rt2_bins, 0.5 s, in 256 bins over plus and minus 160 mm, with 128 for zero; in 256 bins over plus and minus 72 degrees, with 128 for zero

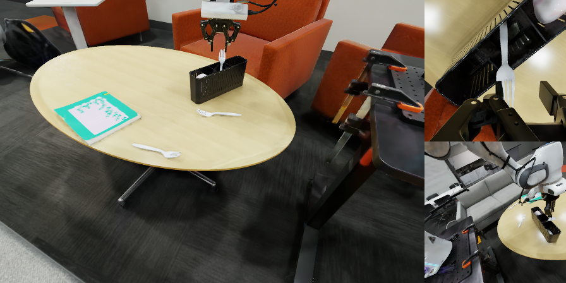R 684 -117 163, 7 -14 -99, 91 41 1, 47. Camera 359 611 454, 30 -65 -70, -89 -45 3

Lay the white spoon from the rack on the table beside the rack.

0 141 173 120 136 133 176 116
